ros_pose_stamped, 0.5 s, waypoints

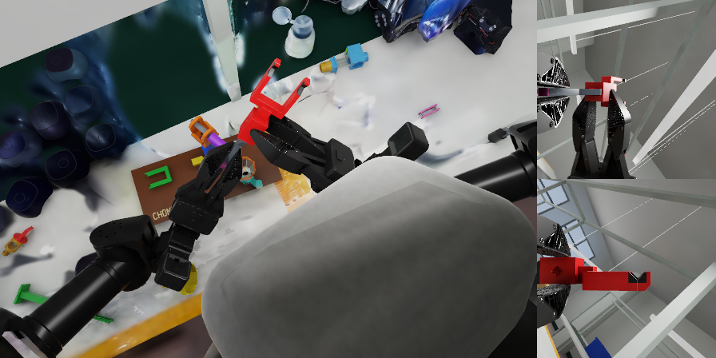R 317 -13 378, 62 67 41, 75 -36 -56, 30. L 314 32 322, 42 -71 56, -63 -67 -39, 8. Camera 145 34 873, 19 -7 -98, -34 -94 0
right_pose: {position: {x: 0.3171, y: -0.0134, z: 0.3781}, orientation: {x: -0.543, y: -0.045, z: -0.621, w: 0.564}}
right_gripper: {position: 0.0298}
left_pose: {position: {x: 0.3145, y: 0.0324, z: 0.3215}, orientation: {x: 0.337, y: -0.325, z: 0.850, w: 0.240}}
left_gripper: {position: 0.0077}

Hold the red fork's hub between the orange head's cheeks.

right_pose: {position: {x: 0.3167, y: -0.0134, z: 0.3782}, orientation: {x: -0.543, y: -0.046, z: -0.621, w: 0.563}}
right_gripper: {position: 0.0450}
left_pose: {position: {x: 0.3143, y: 0.0326, z: 0.3218}, orientation: {x: 0.337, y: -0.324, z: 0.850, w: 0.241}}
left_gripper: {position: 0.0000}
